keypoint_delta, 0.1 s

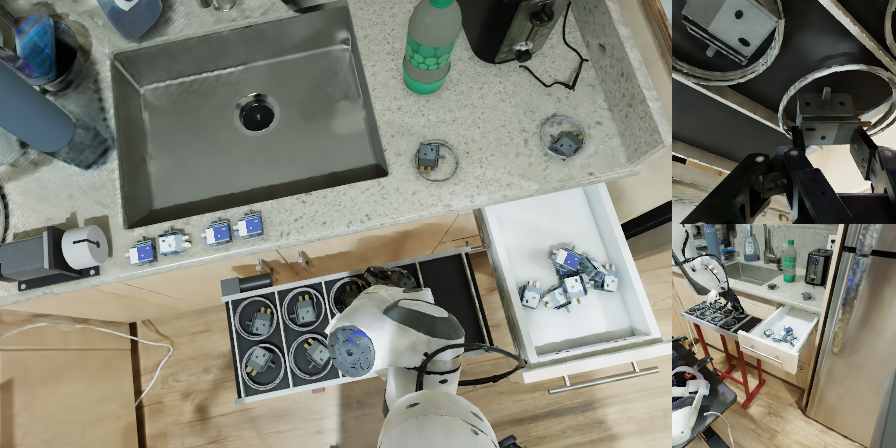R 79 943 126, 29 88 37, -78 -1 63, 40. Camera 850, -6 97 26, 100 6 0

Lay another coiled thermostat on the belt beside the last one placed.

R500503505468499528530499478
